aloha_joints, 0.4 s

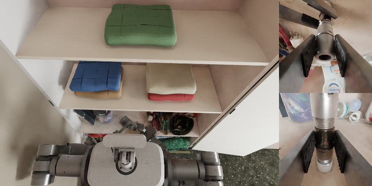R joints 99 -95 -99 -45 114 42 -133, 458 -27 55, 65 74 -17, 75 -66 -1, 26. L joints -105 -108 -47 85 18 -84 -34, 456 -25 120, 47 -10 -88, 17 99 -2, 25. Camera -130 -50 1470, 57 1 -82, 3 -100 1
[-1.839, -1.877, -0.823, 1.484, 0.309, -1.460, -0.588, 0.27, 1.736, -1.667, -1.721, -0.778, 1.982, 0.733, -2.314, 0.27]

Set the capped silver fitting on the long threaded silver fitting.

[-1.841, -1.878, -0.825, 1.477, 0.309, -1.465, -0.586, 0.62, 1.736, -1.666, -1.723, -0.778, 1.981, 0.736, -2.326, 0.12]
